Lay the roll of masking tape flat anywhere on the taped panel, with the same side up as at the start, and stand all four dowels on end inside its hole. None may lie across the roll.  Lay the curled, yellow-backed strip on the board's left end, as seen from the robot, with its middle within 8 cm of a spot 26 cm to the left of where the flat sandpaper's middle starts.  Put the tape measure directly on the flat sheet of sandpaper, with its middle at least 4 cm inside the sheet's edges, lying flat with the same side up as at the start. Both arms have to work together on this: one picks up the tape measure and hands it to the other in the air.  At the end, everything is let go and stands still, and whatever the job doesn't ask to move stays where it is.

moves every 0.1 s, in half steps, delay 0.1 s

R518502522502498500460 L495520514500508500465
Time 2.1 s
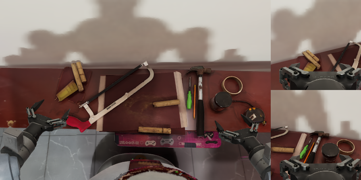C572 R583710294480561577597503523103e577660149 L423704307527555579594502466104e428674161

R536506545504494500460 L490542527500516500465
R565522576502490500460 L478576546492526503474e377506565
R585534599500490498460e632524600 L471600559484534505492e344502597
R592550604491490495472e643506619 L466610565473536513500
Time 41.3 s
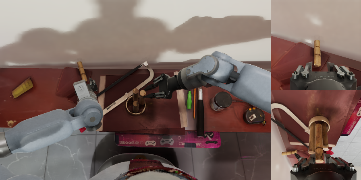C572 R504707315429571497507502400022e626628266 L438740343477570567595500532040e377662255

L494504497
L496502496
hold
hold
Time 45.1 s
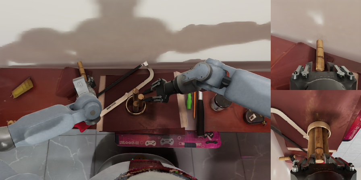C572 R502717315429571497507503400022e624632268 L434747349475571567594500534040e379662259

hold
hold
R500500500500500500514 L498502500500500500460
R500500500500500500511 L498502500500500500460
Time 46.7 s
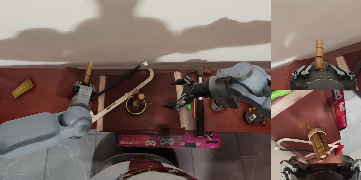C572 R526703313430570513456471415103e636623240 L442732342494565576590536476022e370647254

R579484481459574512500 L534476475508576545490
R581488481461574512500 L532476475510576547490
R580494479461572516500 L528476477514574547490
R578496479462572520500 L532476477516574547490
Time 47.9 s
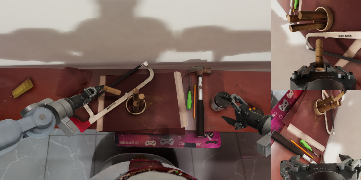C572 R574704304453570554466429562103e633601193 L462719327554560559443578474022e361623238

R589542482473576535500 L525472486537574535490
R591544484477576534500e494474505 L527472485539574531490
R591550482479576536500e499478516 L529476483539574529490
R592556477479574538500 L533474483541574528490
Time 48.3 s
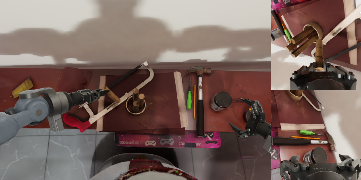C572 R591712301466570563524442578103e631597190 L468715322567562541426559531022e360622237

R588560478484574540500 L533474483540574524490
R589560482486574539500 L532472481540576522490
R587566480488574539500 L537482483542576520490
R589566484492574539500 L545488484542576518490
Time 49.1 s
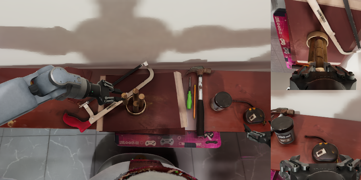C572 R625737294497571570600497508103e635602201 L487714314570571505491502600022e367626259

R516512497500510504500 L512518501
R508506499 L506506497
R506500501
hold
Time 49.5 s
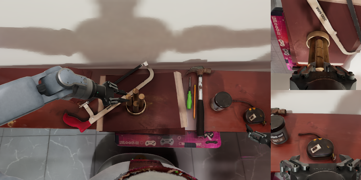C572 R627739293499571570600500501103e636604203 L489717314571571504493501600022e369628263

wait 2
R504502504 L504502498
R505506508500496500500 L506506497
R503506510500494500500 L508508497
R505506512500494500500 L506510497
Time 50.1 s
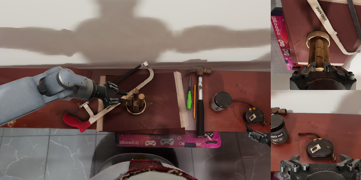C572 R628740294498571570600500502103e636605204 L490718314571571504493501600022e369628263

R503506510500494500500 L504510500
R505506510500494500500 L504510500
R503506510 L502508500
R503506512500496500500 L502510498
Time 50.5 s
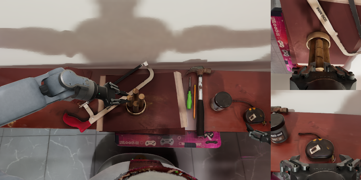C572 R628741295495571570600501506103e637606205 L490720314571571504493501600022e369629264

R501506512500496500500 L502510500
R505506512502496498500 L502510500
R501508510 L500510500
R501508508500496500500 L500510500
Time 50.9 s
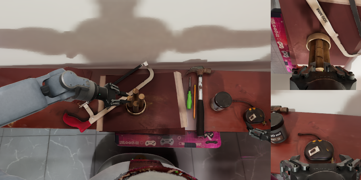C572 R629743298494571570600500509103e637608207 L491722314571571504493501600022e370630265

R501508506 L502510500
R503508508 L502510500
R499508512 L502510498
R501508510 L502510500
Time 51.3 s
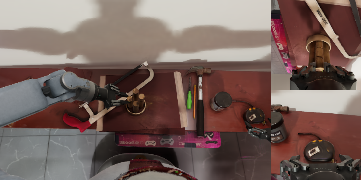C572 R629744299492571570599500511103e638609208 L490723314571571504493501600022e370630265

R503506510 L502510500
R503506510 L500510500
R501508510 L500510500
R501508510 L502510500
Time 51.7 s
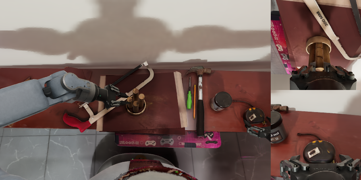C572 R629746300492571570599500511103e638610210 L490726314571571504493501600022e370631266

R501504506 L502510500
L502510500
L502508500
L502508500
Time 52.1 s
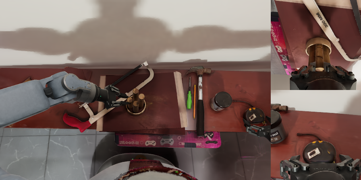C572 R629747301492571570599500511103e638611211 L491727314571571504493501600022e371631266

R500500500 L500500500
L500500500
hold
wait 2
R498500500500500500460 L500500500500500500514
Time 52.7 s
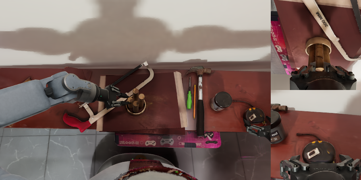C572 R629747301493571570599500511103e638611211 L491727314571570504493501600022e371632266

R498502502500500500460 L500500500500500500511
R498502502500500500460 L500500500500500500510
R500502500500500500460
R500502500500500500460
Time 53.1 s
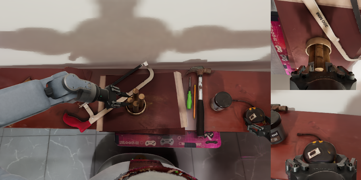C572 R629747302493571570599500510087e638612211 L491727314571571504493501600031e371632266

R500502498500500500460
hold
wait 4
R502472498 L482482500500500500540
R502444498 L462464497500500500540
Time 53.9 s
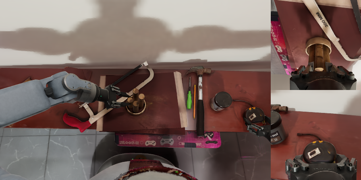C572 R629746301493571570599500510087e638610209 L490727314571571504493502600037e370631265

R497392510 L447448509478476498540
R489362515 L447442515457456496540
R452366524504480502490 L458454522447446497531
R415386532504462502490e476450462 L468466523444442497518
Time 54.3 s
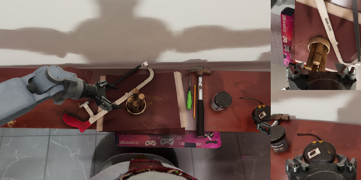C572 R628727300492572568599500512087e634600197 L481717315571570504472524593090e366627258

R381426539504448502490e496478504 L470472525442440499506
R369462536502440500490 L468474525442440499500
R357478537502438502490 L470474525442442497500
R361474541502442502490 L468474525442440497500
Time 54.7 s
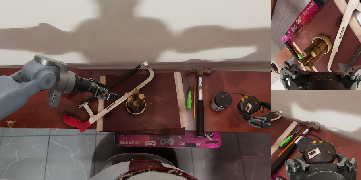C572 R609716305470572562590500544087e633597196 L477712318571570504442555560101e365626255

R363474541502446502490 L466474525442440499500e495476494
R363472543504446502490 L468474523442442499500e498472496
R361474541504448502490 L466474523442440499500
R365472542504452502490 L466472525442438497500
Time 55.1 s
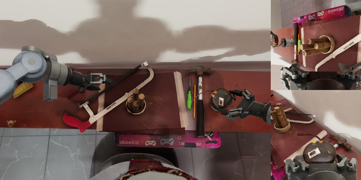C572 R577713313445572542562501579087e637609208 L471706323571570504430571494101e364622254

R365472540502456502490 L466474523442440497500
R365472542502458502490 L466474525442440497500
R365472542504462502490 L468474525442440497500
R367474542504464502490e475598605 L468474523442440497500
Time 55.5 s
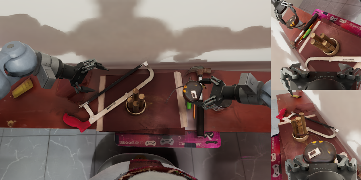C572 R549709319434572523534501594087e638625227 L465700327571570504448556436101e364619252

R367474538502466502490e462602608 L468474523442440497500
R365476538502472504490 L468474523442440497500
R367476540502474502490 L472476523447446497500
R367474540502476502490 L476476520456452498500
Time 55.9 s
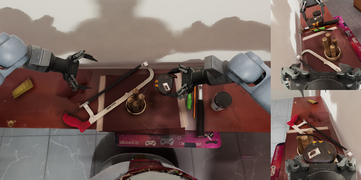C572 R522706326430571507511501599087e630642250 L460695331571570504485520403101e364618252

R367476538502480502490 L481482516470468499500
R369478534502484500490 L487486511484482497500
R368482526502488500490 L493494507492490499500
R365484520500490500490 L498496502
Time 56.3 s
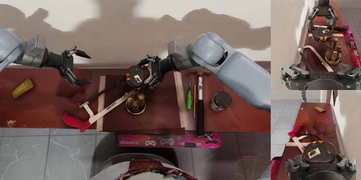C572 R494703332430571498497500600087e614650272 L457692333571570505506500400101e364618251

R381488513500492500490
R392488508 L500496502
R428494505 L498496502
R454494500 L498496502
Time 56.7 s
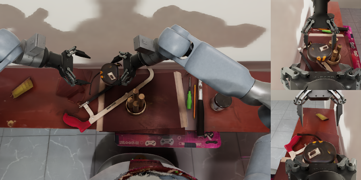C572 R472702334430571495493501600087e599653285 L457692333571571504507499400101e364617251

R482494506
R494494505
R501494506
R500494504
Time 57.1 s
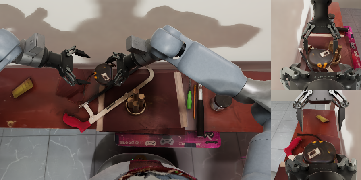C572 R467702334430571495493501600087e595654287 L456692334571570505507500400101e363617251

R500494504
R498492502
R498494502
R500496502
R500496500
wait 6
L510510501
L518520500
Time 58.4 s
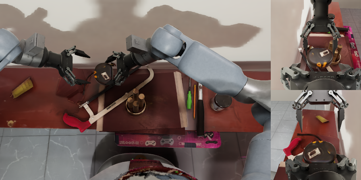C572 R467701334430571495493500600087e595654288 L456692334571570505508500400101e364618252

L530534497
L534540495
L532536495
L528530495
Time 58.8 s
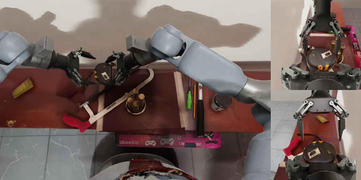C572 R467701334430571495493500600087e595654288 L461697335571570506508500400101e365618255

L520520496
L514514495
L508508497
L506506495
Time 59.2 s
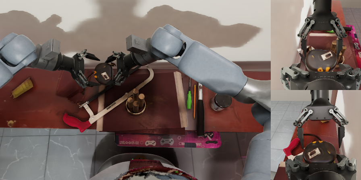C572 R467701334430571495493500600087e595654288 L464700335571570506508500400101e366619257

L502506496
L502506496
L502506498
L502506498
hold
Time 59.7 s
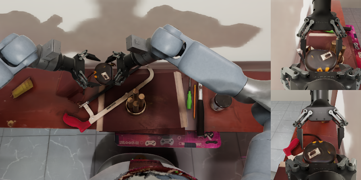C572 R467701334430571495493500600087e595654288 L465701334571570505507500400101e366619257

hold
hold
hold
L500500500500502500460
L502502500500502500460
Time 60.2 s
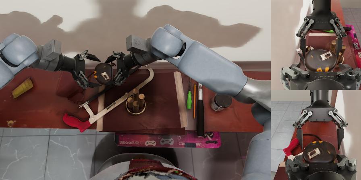C572 R467701334430571495493500600087e595654288 L465701334571570505507500400097e366619258

L502502500500500500460
L500500502500500500460
L500500500500500500460
L500500500500500500460
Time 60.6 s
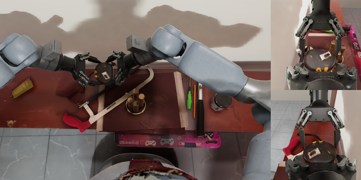C572 R467701334430571495493500600087e595654287 L465701334571570504507500400086e366619258

hold
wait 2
R498500498500498502517
R498500498500498502517
R498500498500500500515
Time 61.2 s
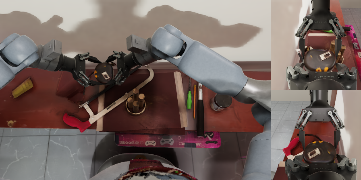C572 R467701334429571495493500600093e595654287 L465701334571570504507500400086e366619258

R502504504500502498505
R503504506
R502504504
R502504504
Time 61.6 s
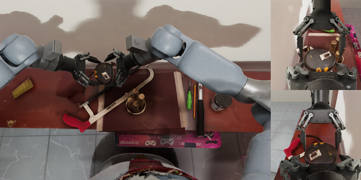C572 R466701334429571494492500600103e595654287 L465701334571570504507500400086e366619258

R524480504
R545460504
R565434510 L476500500
R573424505e557438485 L452502498
